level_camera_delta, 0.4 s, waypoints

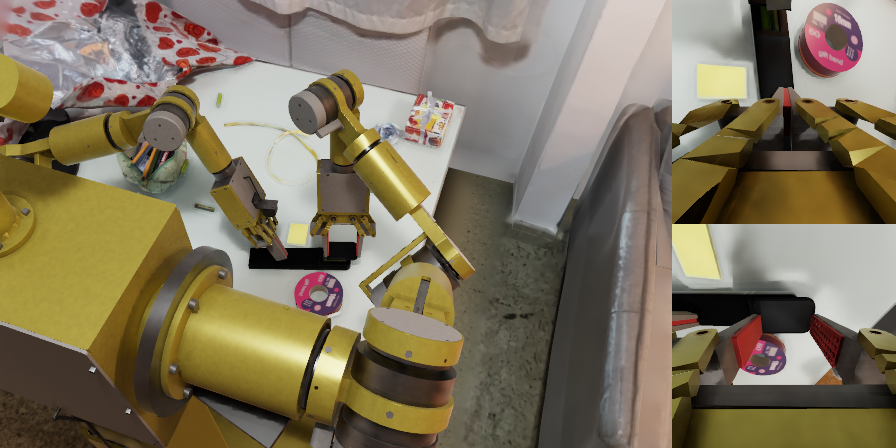R 10 982 635, -1 98 -20, 100 0 -2, 54. L -113 997 638, 41 87 -27, -13 -24 -96, 0. Camera 1032, 0 82 58, 100 0 0

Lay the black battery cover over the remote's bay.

R498505499500499500496 L498502500500499502500
